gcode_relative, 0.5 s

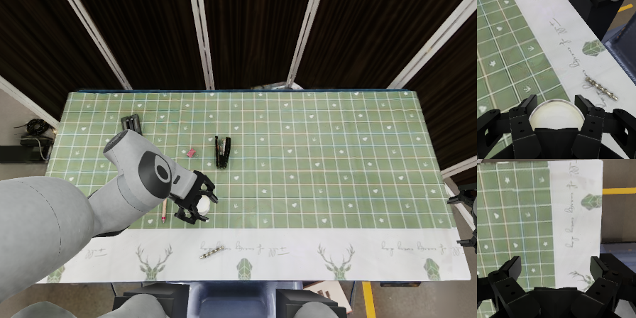R 280 -534 245, 0 0 -100, -100 1 0, 85. L 312 70 113, -26 -52 -81, -91 42 2, 49. Camera 177 -26 860, 36 2 -93, 4 -100 0

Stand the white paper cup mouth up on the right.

T2 G91 G1 X0.4 Y0.4 Z0.0
